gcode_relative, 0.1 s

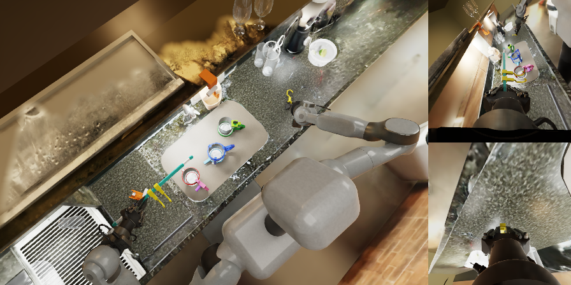R 349 -579 18, 41 -42 -81, 71 71 0, 22. L 351 308 289, 43 -62 -65, -86 -7 -51, 12. Camera 132 133 1272, 23 -18 -96, -62 -79 0

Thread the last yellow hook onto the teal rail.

T1 G91 G1 X0.0 Y0.2 Z2.0 A0.0 B0.0 C0.0 S0.0
T2 G91 G1 X0.1 Y-1.4 Z-0.7 A-0.2 B-0.3 C0.1 S0.0
